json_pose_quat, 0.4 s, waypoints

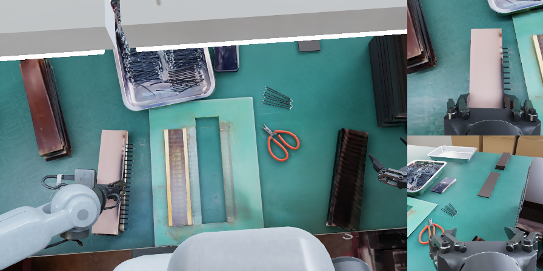R 293 -448 200, 75 31 -59, 37 -93 -1, 89. L 272 238 88, 33 -4 -94, -12 -99 0, 63. Camera 115 3 1313, 21 -2 -98, -7 -100 0
{"right": {"position": [0.293, -0.448, 0.200], "rotation": [0.092, -0.876, -0.167, -0.444], "gripper": 0.089}, "left": {"position": [0.272, 0.238, 0.088], "rotation": [0.012, 0.984, -0.059, 0.167], "gripper": 0.063}}

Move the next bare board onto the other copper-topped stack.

{"left": {"position": [0.275, 0.238, 0.092], "rotation": [0.012, 0.983, -0.058, 0.173], "gripper": 0.044}}
